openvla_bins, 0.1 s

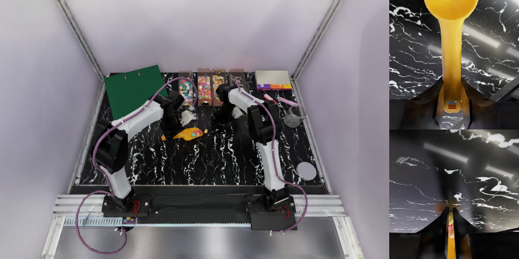R 99 -9 1092, -17 59 79, 45 76 -48, 5. L -114 32 973, 17 44 88, 45 76 -47, 22. Camera 956, -1 -50 -86

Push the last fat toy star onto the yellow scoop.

128 128 128 128 128 128 16 128 128 128 128 128 128 0
